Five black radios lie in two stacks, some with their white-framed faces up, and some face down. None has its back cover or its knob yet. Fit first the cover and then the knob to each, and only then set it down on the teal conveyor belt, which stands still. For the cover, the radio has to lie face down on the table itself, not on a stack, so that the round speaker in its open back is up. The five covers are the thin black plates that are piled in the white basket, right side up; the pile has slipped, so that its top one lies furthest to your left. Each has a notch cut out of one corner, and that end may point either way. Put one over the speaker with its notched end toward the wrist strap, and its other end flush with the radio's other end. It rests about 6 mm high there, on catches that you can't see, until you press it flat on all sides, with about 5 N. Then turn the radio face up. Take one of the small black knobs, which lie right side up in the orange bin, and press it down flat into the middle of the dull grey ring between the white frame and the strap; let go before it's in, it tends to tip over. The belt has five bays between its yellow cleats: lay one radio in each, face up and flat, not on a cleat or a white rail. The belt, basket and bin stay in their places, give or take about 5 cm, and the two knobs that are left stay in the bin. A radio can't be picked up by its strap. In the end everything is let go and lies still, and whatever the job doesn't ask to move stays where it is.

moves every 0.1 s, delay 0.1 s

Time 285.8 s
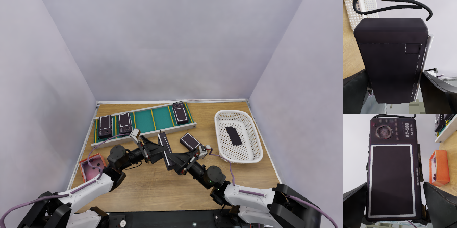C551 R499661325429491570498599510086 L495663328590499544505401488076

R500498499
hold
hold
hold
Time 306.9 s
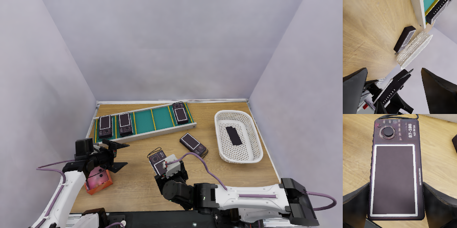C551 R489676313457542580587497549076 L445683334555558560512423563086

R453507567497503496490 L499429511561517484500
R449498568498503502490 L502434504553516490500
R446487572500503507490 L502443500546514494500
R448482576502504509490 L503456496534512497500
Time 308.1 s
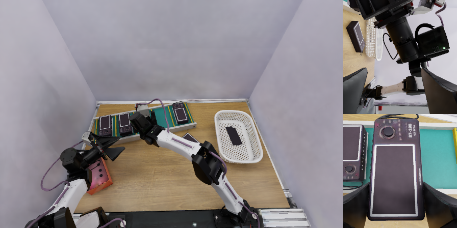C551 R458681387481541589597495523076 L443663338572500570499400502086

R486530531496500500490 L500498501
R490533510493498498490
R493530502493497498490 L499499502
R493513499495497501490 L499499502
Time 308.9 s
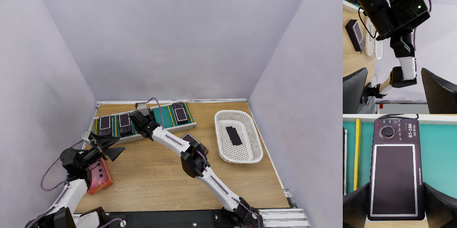C551 R457698397488549586597488520076 L443662338573500569499400501086

R488483503503498508490 L499499501
R490483504503498508490
R491484504503498507490
R493486504502499506490
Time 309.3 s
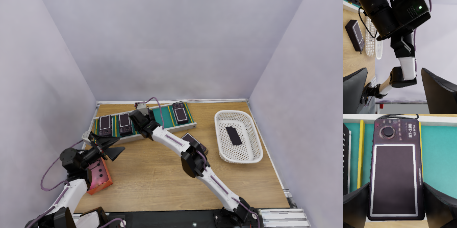C551 R456697397486549586597490522076 L443662338573500569499400500086

R495488502502500504490
R497490501502501503490
R500497500
R503502500
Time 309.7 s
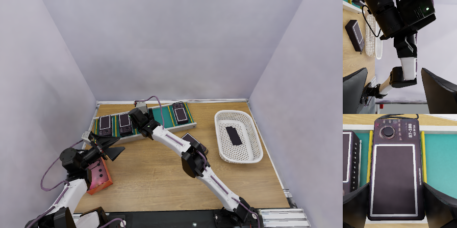C551 R454693398482546587597495523076 L443662338573500569499400500086

R503503500
R503503499
R503503499
R503503499
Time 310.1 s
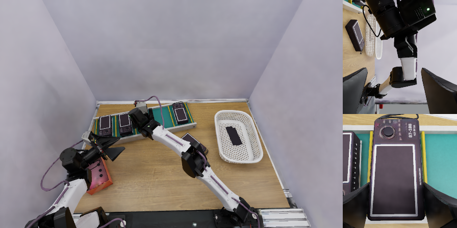C551 R454693398482546587597495522076 L443662338572500569499400501086

R503503500
R503502499
R503501500
R503501500
R502499500
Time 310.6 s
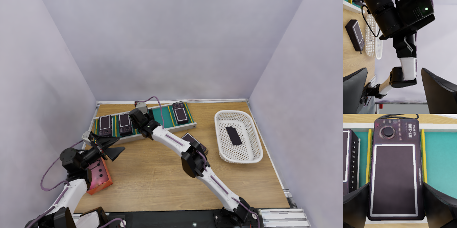C551 R454694398483547587597494522076 L443662338572500569499400501086

R501497500
R501498500
R500497500
R500497500
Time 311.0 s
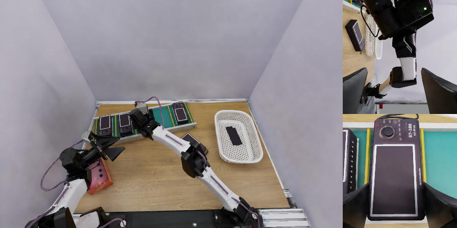C551 R455694398484547587597494522076 L443662338572500569499400501086

R500497500
R498507500503500501490
R495517500506500502490
R495522500506500502490
R494515502506500503490
R490496504506499504490
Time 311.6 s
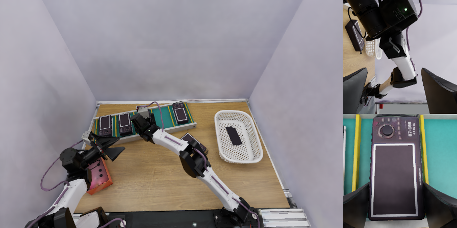C551 R456703398486546587598492520076 L443662338572500569499400501086

R492492501504498503490
R493492500503498501490
R494493499503498501490
R494494499503498500490
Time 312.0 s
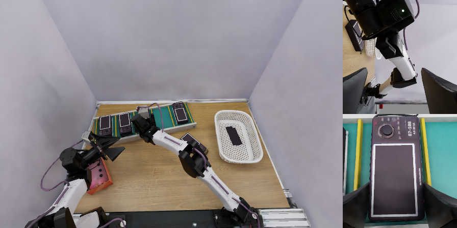C551 R455703399485544589598494519076 L443662338572500569499400501086

R494494499502498500490
R495495499
R495498499
R496498499501499501514
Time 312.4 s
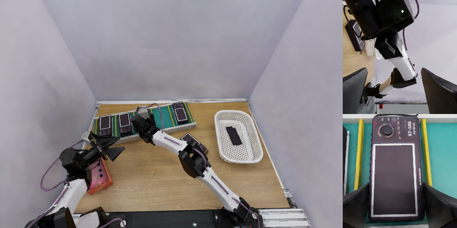C551 R455703398485543589598494520076 L443662338572500569499400501086

R497499500501499501511
R498500500501499500510
R500507497
R502516494496499496500
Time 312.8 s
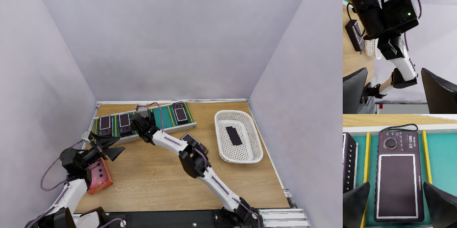C551 R453698400483537591598498519086 L443662338572500569499400501086

R503523493494498494500
R503524492494498494500
R503510493494498495500
R502495494495498495500
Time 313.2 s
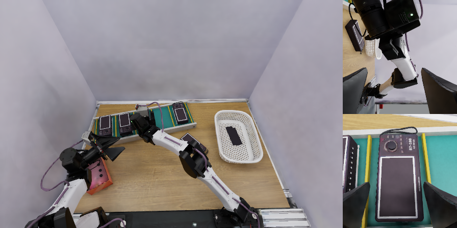C551 R454697400483537591598497519086 L443662338572500569499400501086

R501475495497499498500
R498454498501499502500
R513444496499496501500
R530440492496493497500
